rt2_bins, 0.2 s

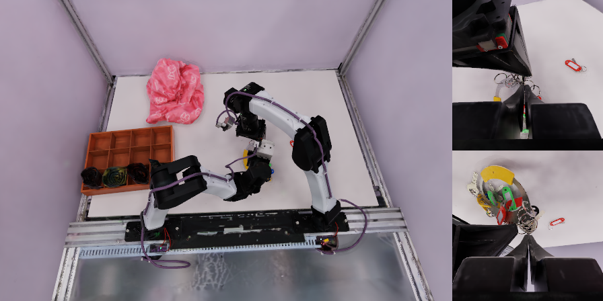R 292 -107 114, -7 -16 -98, 94 -35 -1, 3. L 264 -103 102, 94 -31 -15, -32 -95 -3, 2. Camera -177 47 947, 47 -2 -89, -5 -100 0

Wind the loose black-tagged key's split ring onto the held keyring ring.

0 125 125 127 128 128 128 255 129 128 128 134 126 129 255
